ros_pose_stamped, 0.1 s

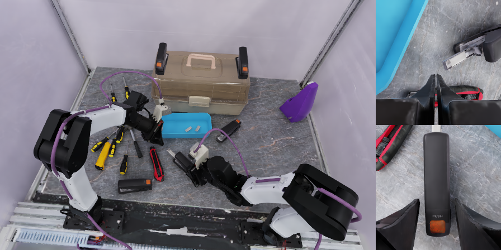R 205 -22 50, 54 69 -48, 78 -62 -1, 47. L 307 108 62, 6 -72 -70, -76 -49 43, 0. Camera -127 -19 854, 55 3 -83, 7 -100 1
right_pose: {position: {x: 0.2046, y: -0.0221, z: 0.0497}, orientation: {x: -0.776, y: -0.372, z: -0.458, w: 0.225}}
right_gripper: {position: 0.0471}
left_pose: {position: {x: 0.3067, y: 0.1085, z: 0.0620}, orientation: {x: 0.842, y: -0.374, z: 0.190, w: 0.341}}
left_gripper: {position: 0.0000}

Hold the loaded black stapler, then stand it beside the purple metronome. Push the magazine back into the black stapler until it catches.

right_pose: {position: {x: 0.2123, y: -0.0141, z: 0.0532}, orientation: {x: -0.768, y: -0.371, z: -0.471, w: 0.226}}
right_gripper: {position: 0.0473}
left_pose: {position: {x: 0.3098, y: 0.0997, z: 0.0539}, orientation: {x: 0.841, y: -0.377, z: 0.182, w: 0.343}}
